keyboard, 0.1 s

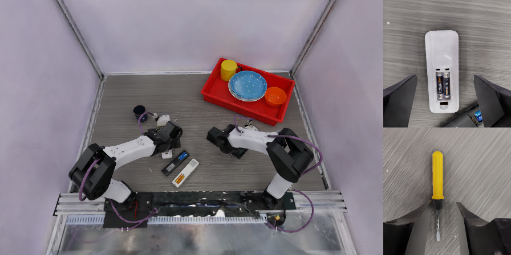R 212 913 402, 58 71 41, 62 -5 -78, 35. L -140 910 433, -10 78 62, 99 1 13, 80. Camera 953, -2 87 49, 100 2 0

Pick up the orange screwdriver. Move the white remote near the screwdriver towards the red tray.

R> d1 f3 s1 L> f3 x1
